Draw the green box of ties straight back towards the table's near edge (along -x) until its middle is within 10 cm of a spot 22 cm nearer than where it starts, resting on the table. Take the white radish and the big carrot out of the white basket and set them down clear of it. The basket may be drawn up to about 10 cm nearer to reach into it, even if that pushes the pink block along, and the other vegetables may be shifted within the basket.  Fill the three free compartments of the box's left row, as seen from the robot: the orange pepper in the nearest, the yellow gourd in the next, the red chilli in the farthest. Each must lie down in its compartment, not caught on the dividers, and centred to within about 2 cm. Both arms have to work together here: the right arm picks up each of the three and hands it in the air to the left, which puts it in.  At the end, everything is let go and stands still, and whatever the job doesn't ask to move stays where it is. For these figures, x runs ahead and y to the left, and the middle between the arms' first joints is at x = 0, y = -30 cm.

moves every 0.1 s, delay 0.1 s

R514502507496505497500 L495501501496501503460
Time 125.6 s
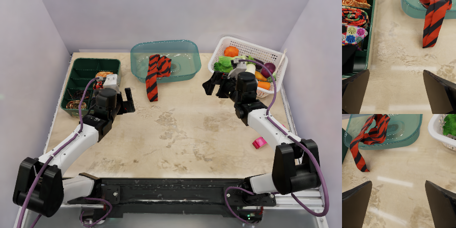C561 R546694394462536585588541522086 L450706380506550586599487500086

R527505514491510494500 L490501502491502506460
R529504516491510493500 L490501503490502507460
R536499521491513492500 L489495506490503508480
R538499521490513490500 L489493505489504509485
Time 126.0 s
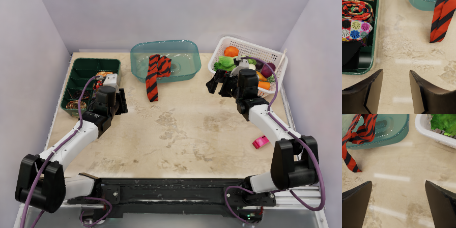C561 R552697397470544584591540512086 L447709380503558582600492501037

R533499518491511491500 L490493504490504508495
R536501519490512490500 L489495504489504509500
R539504517488513489500 L488497502488504509500
R534501516490511490500 L489496502489504508500
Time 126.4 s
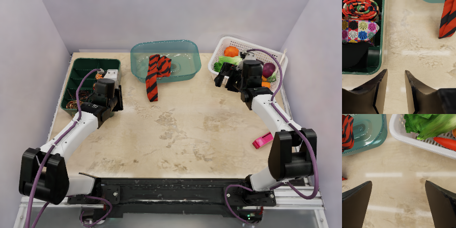C561 R562698402483555582594534497086 L444708381500566575600500500028

R538501518489513489500 L487495503488504509500
R541502516488513488500 L486496502487504510500
R535501515490512489500 L489495502489504508500
R538502514489512489500 L492496500493503506500
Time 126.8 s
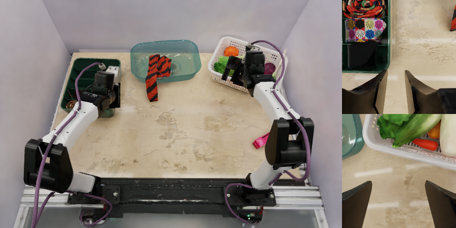C561 R574700409500565576595524480086 L440709383496575566600509496028

R537502511488512490500 L496495498496502503500
R536500513489512490500 L498493500
R528499509492509492500 L499491503
R524500504493507493500 L499490505
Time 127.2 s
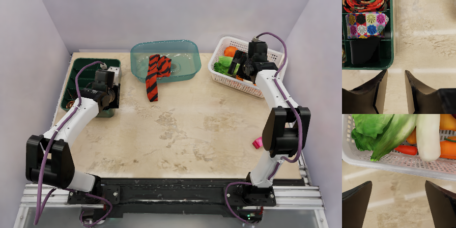C561 R583702414513572568593514467086 L439709381495578562599511494028

R520499503494506493500 L500491505
R519496507495506494500 L500495503
R519496507496506494500
R517496506496505495500
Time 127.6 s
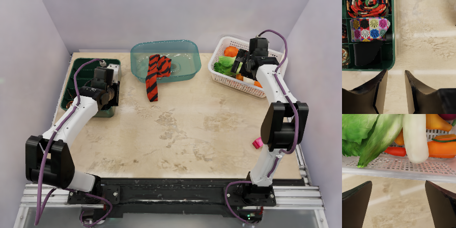C561 R586703415518575563592509463086 L439707382495577563599512494028

R516496504496505495500
R514495505497504495500
R514495505497504495500
R513495504497504496500
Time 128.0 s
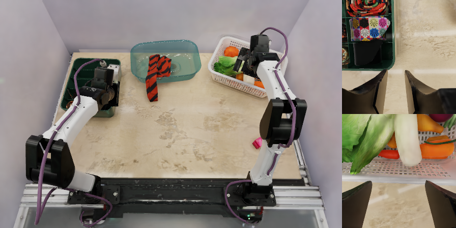C561 R590704416522577560591505459086 L439707382495578563599512494028

R511495503498503496500
R509494502499503497500
R506494501500502498500
R505493502
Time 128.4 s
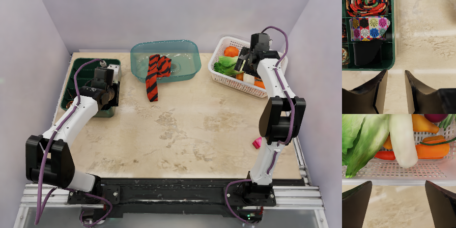C561 R591704416525578557590502457086 L439707382495578563599512494028

R505493503
R505493503
R505494503
R503496502
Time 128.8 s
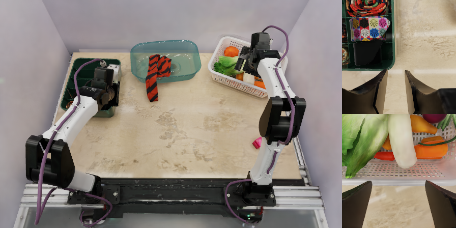C561 R592703417526578557590502457086 L439707382495578563599512494028

hold
hold
hold
hold
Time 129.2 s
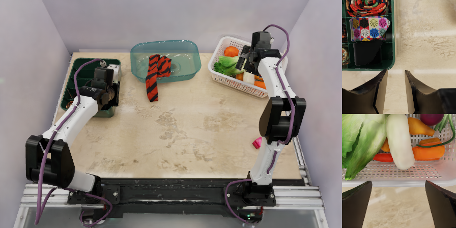C561 R593703417527578557590501456086 L439707382495578563599512494028

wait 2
R504514503495500502500 L498508505494499500500
R510528506490500504500 L497516509488498500500
R511531506489500505500 L497519509486498501500
R510541502485499507500 L496527505481498501500
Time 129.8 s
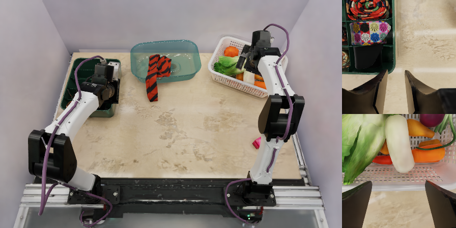C561 R595706419527579554589501455086 L439708386494580560599512495028

R506542498484498509500 L495530501478498501500
R500537499486497509500 L495532502478497501500
R496537494486496509500 L494537499478497501500
R491527480488496507500 L496538491482498500500
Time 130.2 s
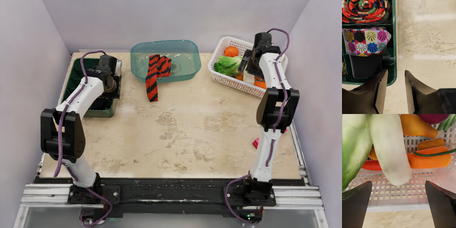C561 R599720421522588541588499453086 L437718392491590543599512495028

R488515471492497506500 L497534489487498500500
R486505463496497504500 L498530489492499500500
R486496460499497503500 L498529490495499500500
R488486471501498503500 L499525491496499500500
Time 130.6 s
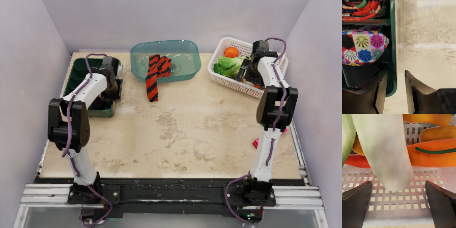C561 R598727412520592533588498453086 L436725392491593536599512494028

R488486475502498503500 L499522490496499500500
R488489479503498503500 L499516491497499500500
R487493475502498503500 L499512491
R487493478500498503500 L499512490497499500500
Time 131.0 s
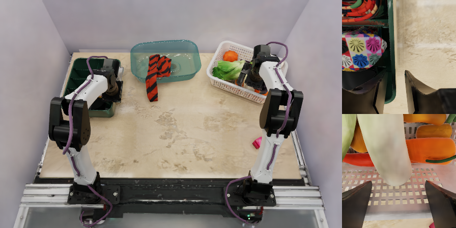C561 R597725407520592535588499453086 L436728391491593535599512495028

R487494480500498503500 L499511491497499500500
R487495482500498503500 L500508492
R486496479500497503500 L500505494
R486496478499497503500 L500503497
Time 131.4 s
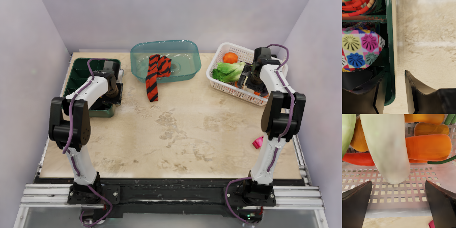C561 R597725404520591536588499453086 L436730390490594533599512495028

R486496479499497503500 L500502497
R485497479498497503500
R485497479498497503500
R485498481498497503500
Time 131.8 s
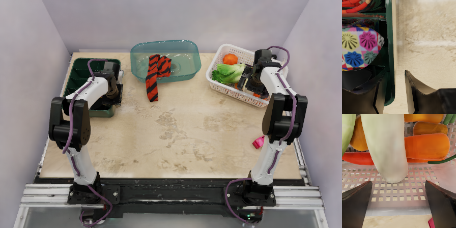C561 R597724402520591537588500453086 L436730389490594533599512495028

R486498483498497503500
R487498486498497503500
R487499487498497503500
R487499486498497503500
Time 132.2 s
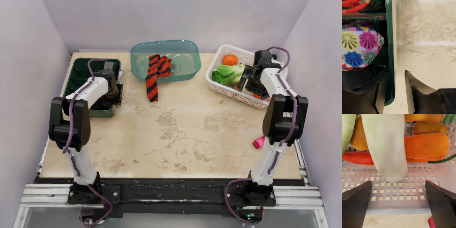C561 R596724401520591537588500453086 L436731389490594533599512495028

R487499486498497503500
R488499487497498502500
R490499491498498502500
R494500495498499502500
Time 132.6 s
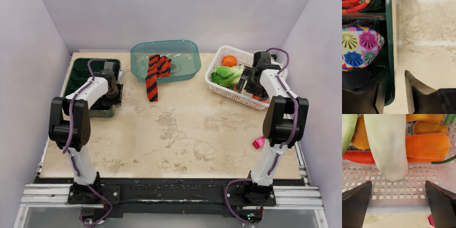C561 R594723399519591537589500454086 L436731389490594533599512495028

R497501496
R499501497
R500501498
hold
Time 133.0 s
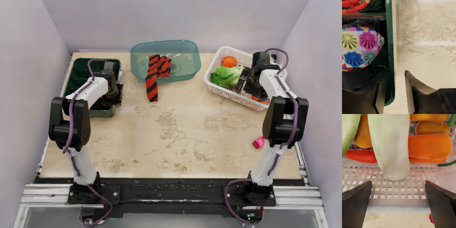C561 R593723398517592536589501455086 L436731389490594533599512495028

hold
hold
R501501499499500500487 L500499500500500500471
R501501499499500500487 L500499500500500500472
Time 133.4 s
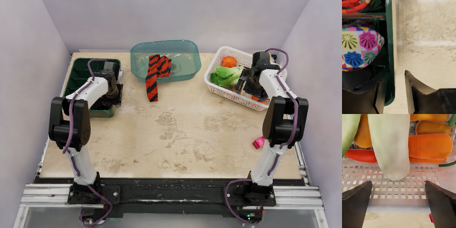C561 R593723398517592536589501455083 L436731389490594533599512495017

R502500500500500499491 L500500500500500500483
R503500501
R503500502
R503500502
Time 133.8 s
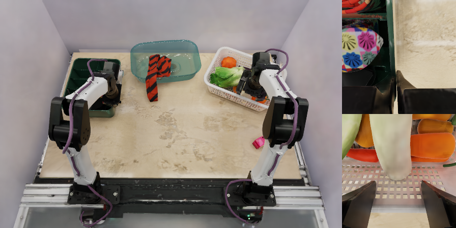C561 R592723397516592535589502455074 L436731389491594533599511495003

R504503508502498498500 L499500488
R506507515503497497500 L499501476
R507510522504495497500 L499501462
R508513528505494497500 L499502451
R509516534506494497500 L499502447
R510515537507494497500 L499502448
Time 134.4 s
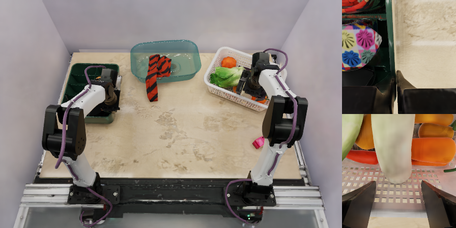C561 R593725398516592536591500459074 L436730379493594534599509495003

R509509535508495498500 L499501461
R509506537510496498500 L498501461499500503497
R509504540511496499500 L498501459499500503498
R509503539511496499500 L497501463499500503498
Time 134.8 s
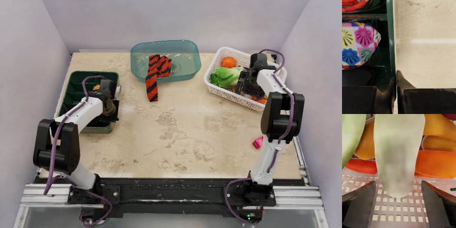C561 R593730402516592537593498464074 L436730366494594535599509495002

R508501535510497499500 L497501459498499503498
R507499529509499500500 L496501458498498503498
R507496527509500500500 L496501463498498503498
R507496526509500500500 L495501459498498503498
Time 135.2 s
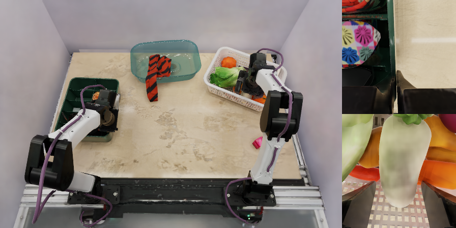C561 R594731405515591538594498467074 L437730354494594535599508494003

R507497525509500500500 L495501462498498504498
R507498525508501500500 L495501462498498504498
R506498522507501500500 L495501471497498504498
R504498517506501500500 L494501475497497504498
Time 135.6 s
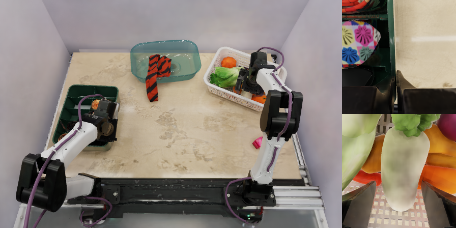C561 R595731409515589542594500467074 L437730345495593535599508493003

R502499509504500500500 L493501479498497504498
R500499503 L493501477498497504498
L493501477498498504498
R499501497 L493500481498498504498
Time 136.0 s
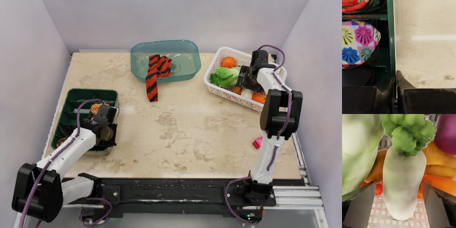C561 R596730412515588546594501466074 L437730341494593535599509493002

R499502496 L494500483498498504498
R499502496 L494500484498498504498
R499502496 L494500484498498504498
R499502496 L493500485498498504498
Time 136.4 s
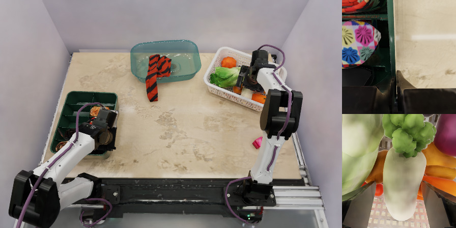C561 R596730412516587546594501466074 L437730337494594535599509494002

R499501496 L493500489498498504498
R500502496 L493500491498498504498
R500501496 L493500494498498504498
R500501497 L494500494498498503498
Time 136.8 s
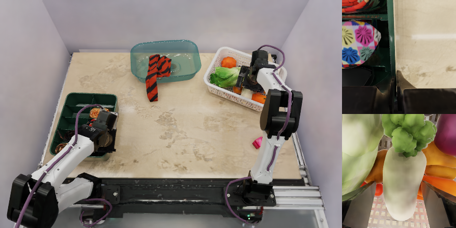C561 R596730412515588546594501466074 L437730336494594535599509494002

R499500498 L493500494498498504498
L493500494498498504498
L494500495498498503498
L494500496499498503498
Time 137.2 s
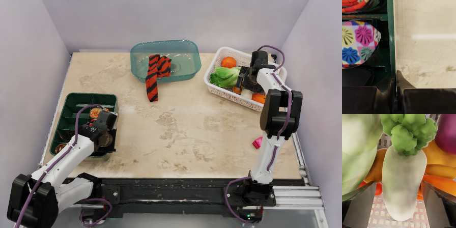C561 R596731411515588545594501467074 L437730336494594535599509494002

L494500496499498503498
L495500497499499503498
L495500498
L496500500
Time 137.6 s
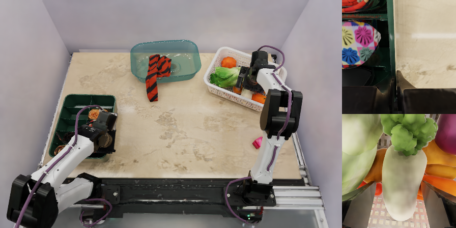C561 R596731411515588545594501467074 L436730335493594533599509496002

L496500501
L497500501
L497500501
L497500501
L498500501
L498500502
L498500502
L498500502
L498500502
L498500502
L498500501
L499500501
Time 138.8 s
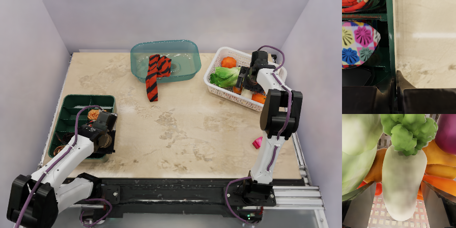C561 R596731411515588545594501467074 L436730334491594533599511496002

hold
hold
hold
hold
R501499500500500500463 L501500501500500500522
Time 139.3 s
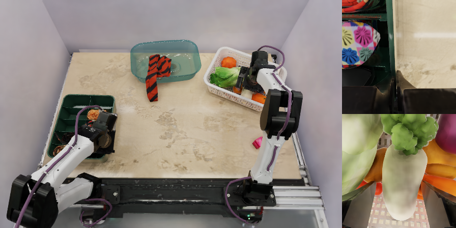C561 R595731411515588545594501467074 L435730334491594533599511495002

R500499501500500500463 L501500501500500500522
R500498502500500500474 L503500501500500498518
R500498502501500500487 L511501500500501493500
R501498502501500500487 L512501500499501493500
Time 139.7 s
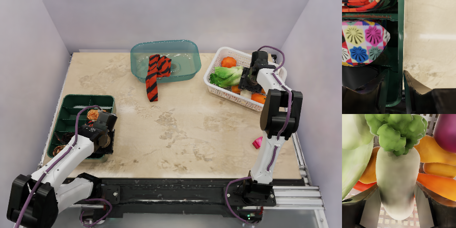C561 R596731411515588544594501467050 L432730334485593534598518497024

R501498502501500500487 L512501500499501493500
R500498502 L511501500499501493500
R500483502 L511487500500501493500
R500469502 L509473501500501494500
R500448502 L507458502501500496500
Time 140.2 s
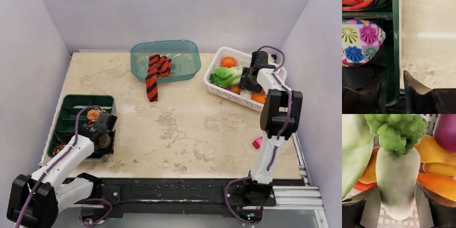C561 R596731410515589544594501467050 L433730333487594532599515496024

R500431503 L506449504502500497500
R491425500502497499490 L500450504501500497500
R481429493500494500490 L494455503500500498500
R468455483496490500490 L487466506500500497500
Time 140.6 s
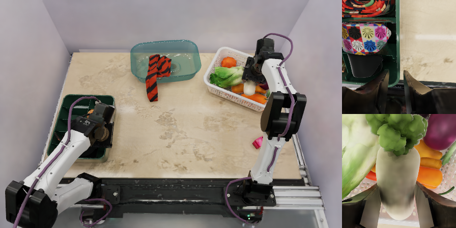C561 R595709412515587546594501467050 L435715337490593535599512496024

R456479479493486500490 L483476510501500497500
R450496477492483499490 L483484513501502497500
R450503479493483499490 L485487517502503497500
R453505480495483499490 L486487522504504497500
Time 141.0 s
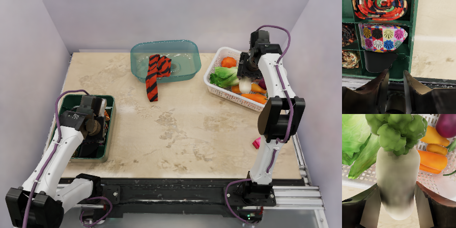C561 R582704406509590543598500480050 L428710339490593534599511500024

R455505481495483499490 L485488525505504496500
R454505483496483500490 L485487529507504496500
R454505484496483500490 L485486533509504496500
R454507482496483500490 L485485534510505496500
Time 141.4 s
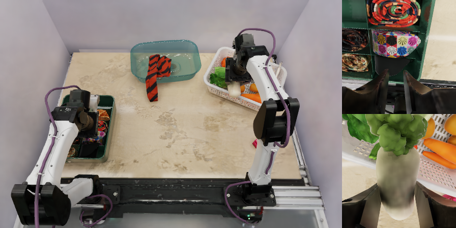C561 R570705401504592539600499493050 L422709343491594533600510500024

R453507482496483499490 L485485535511504496500
R453506482496483499490 L484485535511504496500
R454506482496483500490 L484485536511504496500
R455510481496484500490 L483484536511504496500
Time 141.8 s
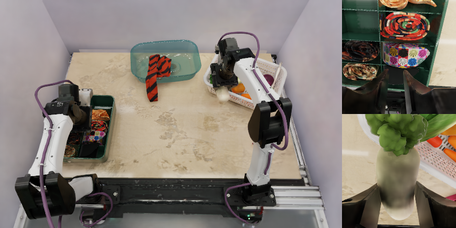C561 R554707396497594535599499511050 L416708350494593537600507501024

R456514482496485500490 L482484536511504497500
R456517482495485499490 L483483536511504497500
R457522483496486499490 L482483536511504497500
R460530485496487499490 L481483537511503497500
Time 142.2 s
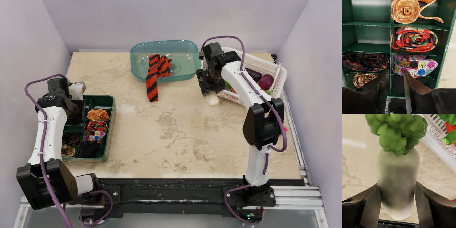C561 R540708390492594532597500524050 L410707357496592540600504501024

R465536487496489499490 L481484535511503497500
R470544493497493500490 L481484535512503497500
R472550498499495500490 L481483536512503497500
R475553501499497500490 L481483535512503497500
